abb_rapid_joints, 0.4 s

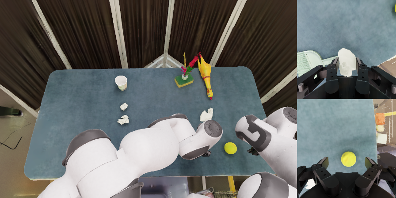R joints -22 -10 -19 -154 -6 145 19, 311 -513 150, 0 -1 -100, -98 17 0, 85. L joints -50 23 -10 -121 7 144 -75, 288 -253 92, 0 0 -100, -57 -82 0, 38. Camera 58 -17 1074, 47 -1 -88, -1 -100 0
T_ROB_R: MoveAbsJ [-22.2,-9.5,-18.9,-154.2,-5.7,145.1,18.9], vmax, fine, tool0;
T_ROB_R: g_MoveTo 84.9;
T_ROB_L: MoveAbsJ [-50.0,23.0,-10.2,-121.0,6.6,143.5,-74.6], vmax, fine, tool0;
T_ROB_L: g_MoveTo 38.0;

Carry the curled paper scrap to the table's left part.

T_ROB_R: g_MoveTo 85.0;
T_ROB_L: MoveAbsJ [-48.9,22.0,-10.5,-122.3,6.4,143.8,-72.8], vmax, fine, tool0;
T_ROB_L: g_MoveTo 0.1;
